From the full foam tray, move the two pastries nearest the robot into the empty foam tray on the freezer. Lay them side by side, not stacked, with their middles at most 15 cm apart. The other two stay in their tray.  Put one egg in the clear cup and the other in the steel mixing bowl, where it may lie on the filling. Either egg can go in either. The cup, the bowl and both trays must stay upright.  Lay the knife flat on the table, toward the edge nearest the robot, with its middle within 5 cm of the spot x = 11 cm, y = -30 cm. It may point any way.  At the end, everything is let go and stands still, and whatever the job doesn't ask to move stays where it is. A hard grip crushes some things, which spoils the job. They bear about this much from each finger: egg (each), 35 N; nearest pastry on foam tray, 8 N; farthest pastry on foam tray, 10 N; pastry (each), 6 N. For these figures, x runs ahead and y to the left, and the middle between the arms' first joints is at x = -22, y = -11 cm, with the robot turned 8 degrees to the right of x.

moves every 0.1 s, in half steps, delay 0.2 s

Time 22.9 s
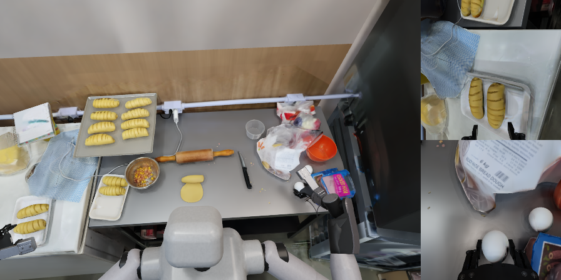C558 R608780362483579558586483549048e613738244 L313750297483578560521562425055e389725220

R510422489526508537500
R496422487525508533500
R484424487522508528500
R439434502520506524500
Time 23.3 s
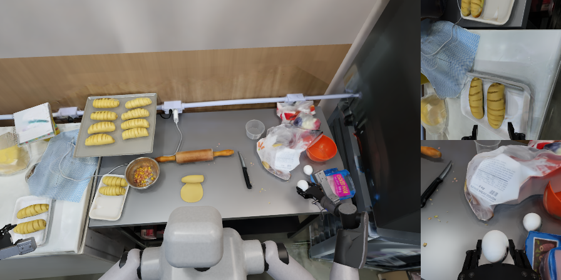C558 R608765360468562572590497543048e607745238 L313750297483578560521562425055e389725220

R408442517519506519500
R385470546517502517500
R387494568517502517500
R384506578517500519500
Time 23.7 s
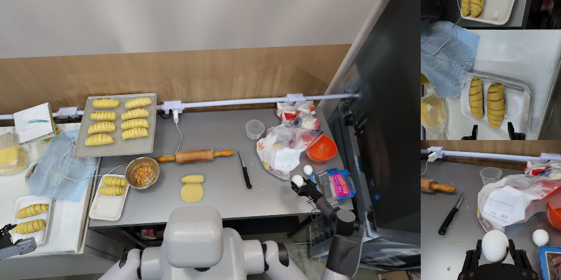C558 R594755364464547581592506538048e601756239 L313750297483578560521562425055e389725220

R385504580517500521500
R395500592515500519500
R406498602515500517500e510536589
R428496616505494507500e542506623
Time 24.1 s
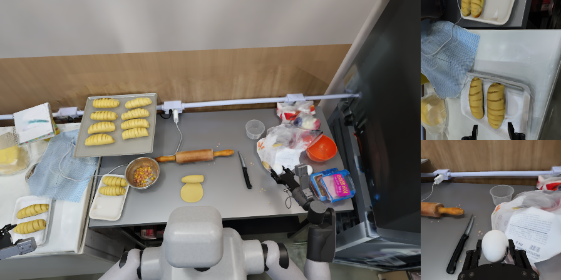C558 R573758381462534586592514536048e600766252 L313750297483578560521562425055e389725220

R447500623493488495500
R472488633492488488500
R484486635492488488500
R496488621492488487500
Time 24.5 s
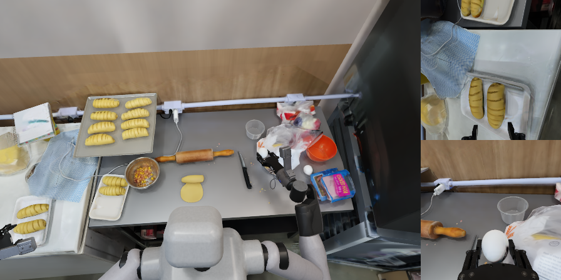C558 R562759404457536583590516540048e606765276 L313750297483578560521562425055e389725220

R499488605492488487500
R502490587485486479500
R500490575478482472500
R504482574477482468500
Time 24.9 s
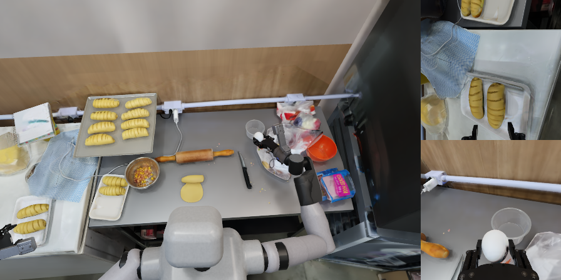C558 R560762425453549573587511548048e609753302 L313750297483578560521562425055e389725220

R502482575477480470500
R496484572478480472500
R499484569480484472500
R497482544490490484500
